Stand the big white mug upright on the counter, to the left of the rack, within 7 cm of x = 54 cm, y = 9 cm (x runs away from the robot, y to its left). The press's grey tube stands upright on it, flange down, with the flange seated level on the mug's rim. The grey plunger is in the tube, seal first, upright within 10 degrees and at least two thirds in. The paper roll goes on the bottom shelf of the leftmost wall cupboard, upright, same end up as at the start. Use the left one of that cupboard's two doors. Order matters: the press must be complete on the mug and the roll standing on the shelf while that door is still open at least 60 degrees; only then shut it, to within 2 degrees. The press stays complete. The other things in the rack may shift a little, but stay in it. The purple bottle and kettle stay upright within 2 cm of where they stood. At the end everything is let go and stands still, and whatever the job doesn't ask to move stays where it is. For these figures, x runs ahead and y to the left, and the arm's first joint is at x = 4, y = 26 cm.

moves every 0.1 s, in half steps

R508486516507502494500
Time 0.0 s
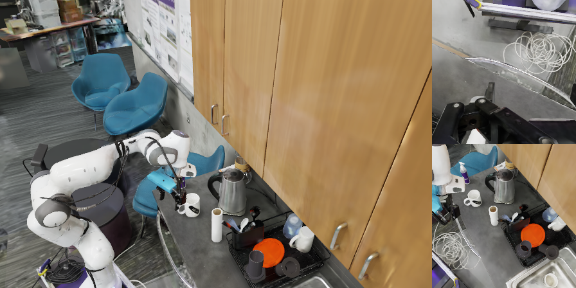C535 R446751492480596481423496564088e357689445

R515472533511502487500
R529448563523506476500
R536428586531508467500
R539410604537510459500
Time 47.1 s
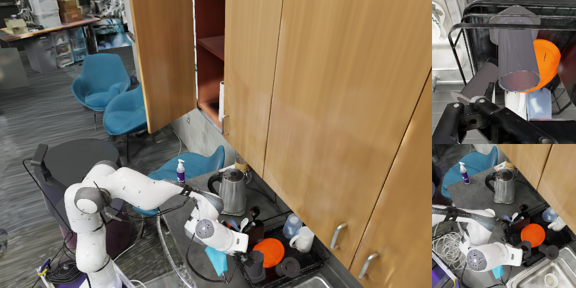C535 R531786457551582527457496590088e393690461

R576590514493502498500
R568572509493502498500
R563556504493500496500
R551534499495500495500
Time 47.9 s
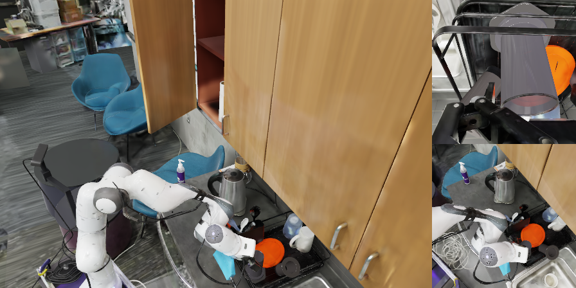C535 R539798460551582526458498591088e406696464

R524508496
R519510495
R515510496
R510506498
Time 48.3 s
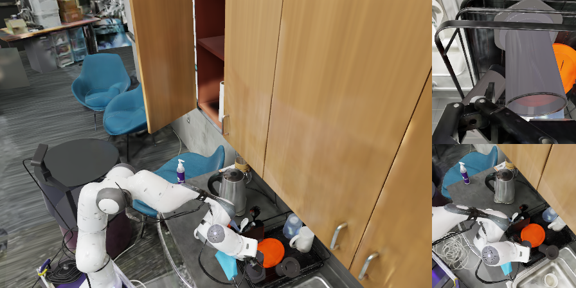C535 R542800459552582524458500591088e407697465

R504502499
hold
R498496500
R496496501
R496496501
R496498501
R496498501
R496498501
R496498501
R494498501
R496498501
R494498501
R496498501
R496498501
R494498501
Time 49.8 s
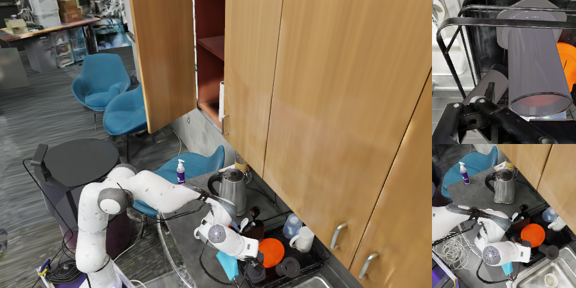C535 R543800459552582524458500591088e408697465

R494498501
R494500501
R496500501
hold
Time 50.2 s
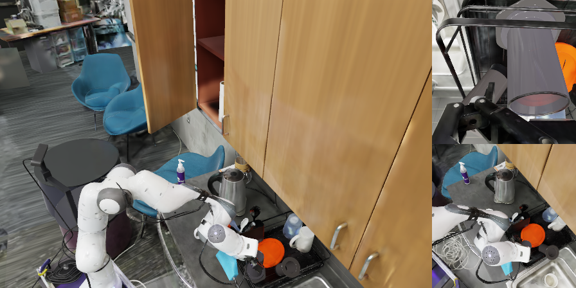C535 R542799459552582524458500591088e408697465

hold
hold
R500502500500500500460
R500502500500500500460
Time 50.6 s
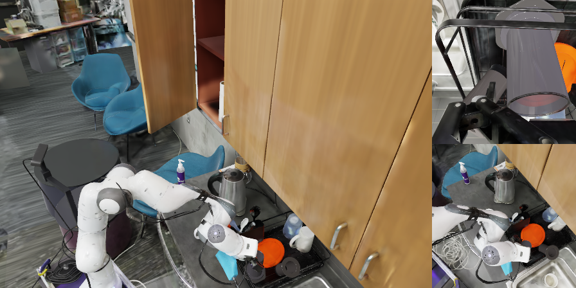C535 R542800459552582524458500591081e408697465

R500500500500500500460
R500500500500500500460
R500500500500500500460
R500500500500500500460
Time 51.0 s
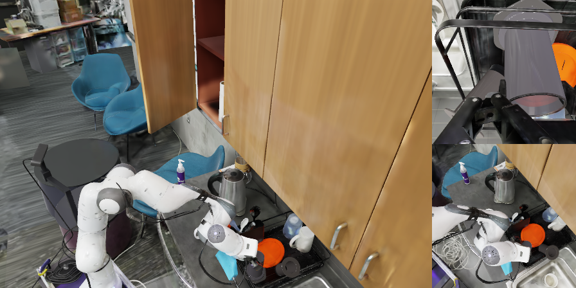C535 R542800459552582524458500591064e408697465

R500500500500500500460
R500500500500500500460
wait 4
R507484502
R514468505
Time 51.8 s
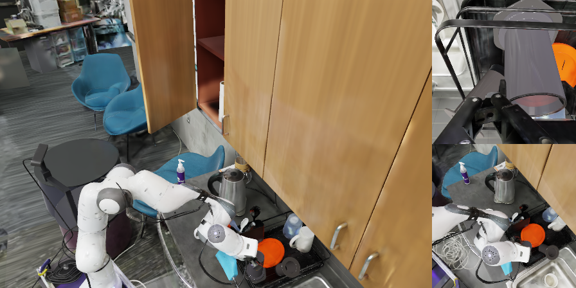C535 R542799459552582524458500591064e407697465

R514434505
R514406505
R505378505
R499362502
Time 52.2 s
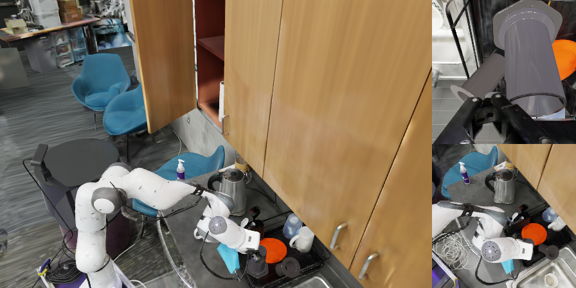C535 R544790459552582523459501591064e404695464

R463356499
R431358497
R400364495502502501490
R375372495
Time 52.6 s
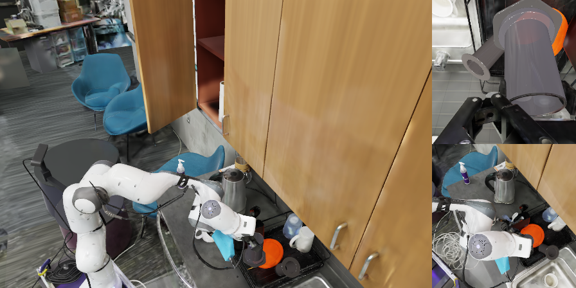C535 R537765458553582522460502591064e388689460

R359378497505504503490
R351382499
R340402512504506501490
R334422528502508501490
